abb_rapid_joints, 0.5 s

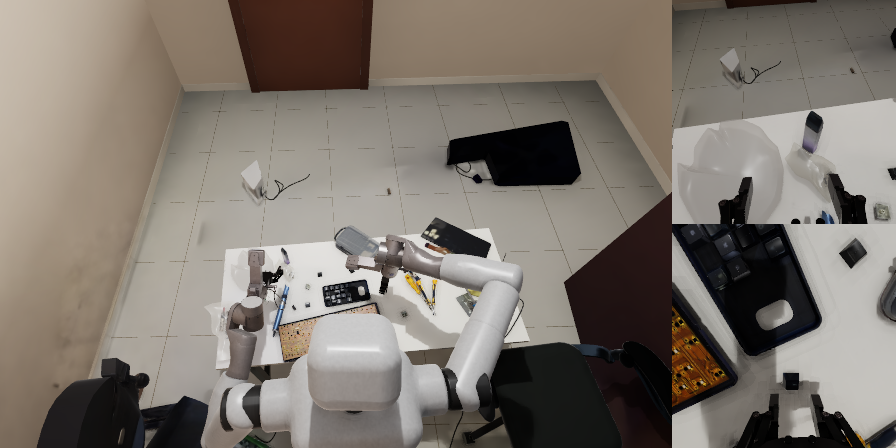R joints 88 38 -111 -94 54 64 28, 407 -160 41, 1 0 -100, 93 -36 1, 29. L joints 7 25 5 -125 -37 57 20, 472 243 131, 82 -10 -57, -12 -99 -1, 70. Camera -116 24 1296, 54 -2 -84, -8 -100 -2
T_ROB_R: MoveAbsJ [87.6,38.0,-110.7,-94.3,54.4,64.3,28.0], vmax, fine, tool0;
T_ROB_R: g_MoveTo 29.3;
T_ROB_L: MoveAbsJ [6.9,25.2,5.5,-125.5,-36.8,57.4,19.9], vmax, fine, tool0;
T_ROB_L: g_MoveTo 70.2;

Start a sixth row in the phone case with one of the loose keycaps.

T_ROB_R: MoveAbsJ [88.1,35.5,-114.5,-91.8,59.7,61.5,24.0], vmax, fine, tool0;
T_ROB_R: g_MoveTo 28.2;
